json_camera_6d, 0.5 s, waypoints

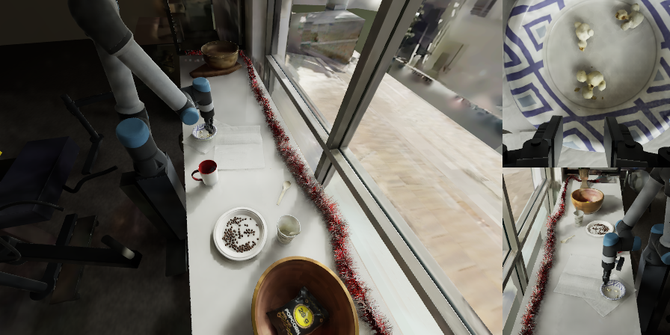R -234 -223 1170, -1 56 83, 6 -83 56, 28. Camera 836, 0 -64 -77
{"arm": {"position": [-0.234, -0.223, 1.170], "rotation": [-0.998, -0.054, 0.022, 0.057, -0.826, 0.561], "gripper": 0.028}}

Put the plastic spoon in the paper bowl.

{"arm": {"position": [-0.036, -0.157, 1.110], "rotation": [-0.654, -0.607, 0.452, 0.757, -0.533, 0.379], "gripper": 0.028}}
